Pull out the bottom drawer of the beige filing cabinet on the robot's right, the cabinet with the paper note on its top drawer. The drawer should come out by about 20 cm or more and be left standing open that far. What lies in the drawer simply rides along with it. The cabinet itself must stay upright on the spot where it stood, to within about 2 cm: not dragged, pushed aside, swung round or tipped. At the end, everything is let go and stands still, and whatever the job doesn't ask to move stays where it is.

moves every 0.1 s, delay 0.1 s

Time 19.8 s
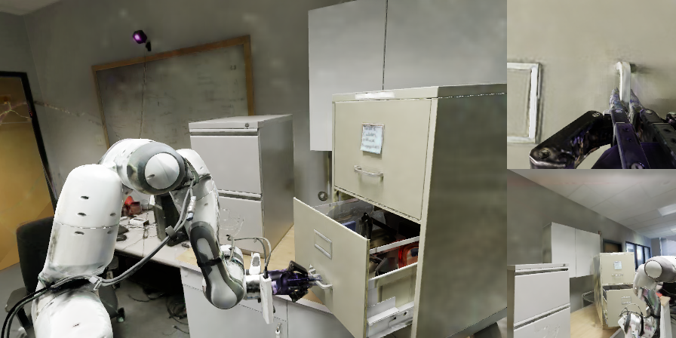C514 R544639430600500503500600498011e440531390

R450498484
R457498486
R462498488
R466498490
R469498491
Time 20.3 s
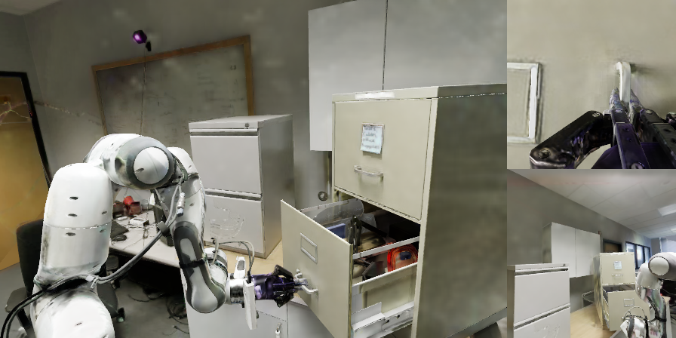C514 R534639426600501503499600498011e436529388

R471498492
R473498493
R473498493
R473498493
R475498494
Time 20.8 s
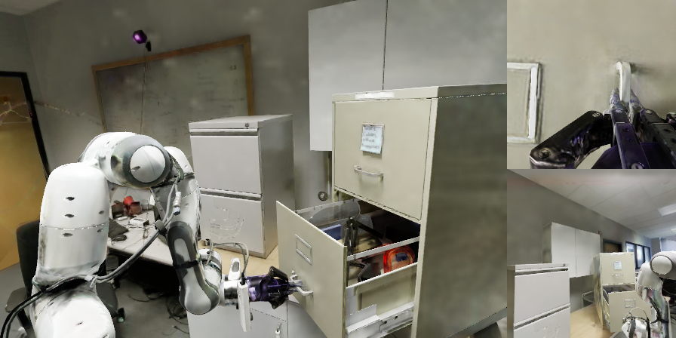C514 R531639425600501503499600498011e434528387

R478498495
R480498495
R481498496
R482498496
R482498496
R482498496
R482498496
R482498496
R482498496503499500540
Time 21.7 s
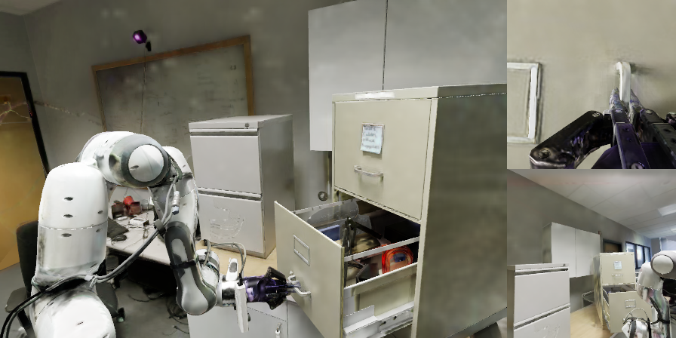C514 R529639424600501503499600498011e433527387

R481498496503499500540
R477498496503499500540
R477494497503499499540
R477490498503500498540
R477488498502500497540
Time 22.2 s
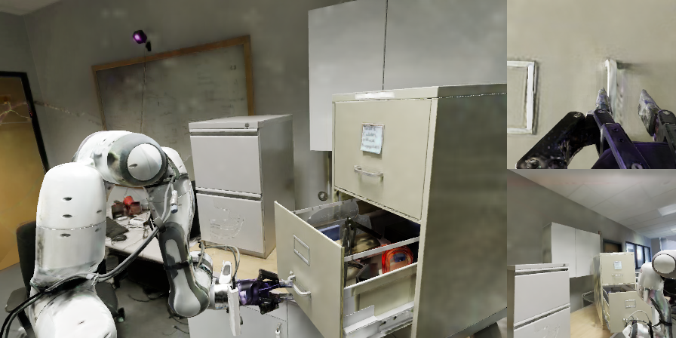C514 R523641424600503504497600498047e431527387

R480488499502500497540
R482489499502500497531
R485490499503500497522
R487490499503500497513
R489490499503500498500
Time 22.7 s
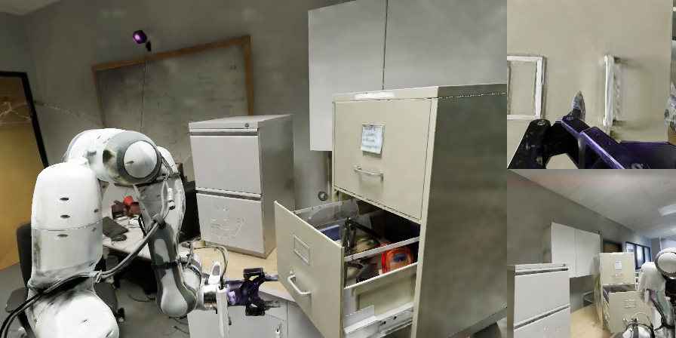C514 R515641423600503504497600498088e428525386

R491490500503500498500
R492490500503500498500
R492490500502500497500
R492490500502500497500
R494490500502500497500
